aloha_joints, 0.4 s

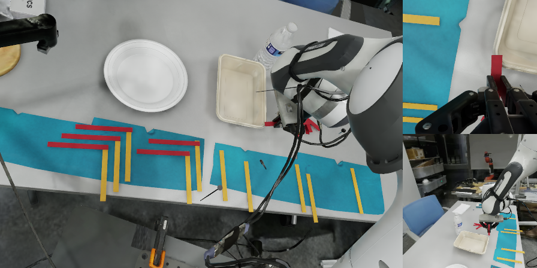R joints -3 37 -7 -117 9 153 48, 573 -100 89, -1 2 -100, 91 42 0, 11. Camera 53 246 865, 45 -17 -88, 27 -91 31
[-0.050, 0.638, -0.118, -2.050, 0.163, 2.671, 0.844, 0.13]

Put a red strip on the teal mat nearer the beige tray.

[0.064, 0.499, -0.144, -2.304, 0.169, 2.795, 0.974, 0.00]
